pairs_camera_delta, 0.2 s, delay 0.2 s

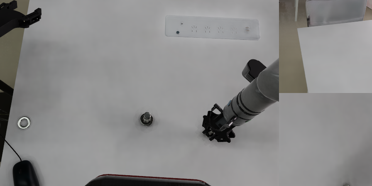R 190 109 765, -18 43 88, 68 71 -21, 18. L -293 -214 728, 26 -58 77, 95 31 -9, 62. Camera 801, 0 -28 -96

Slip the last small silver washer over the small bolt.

R: position x=-1 y=+1 z=+4 rotation rx=+0.0 ry=-0.1 rz=+0.1 grip=-4
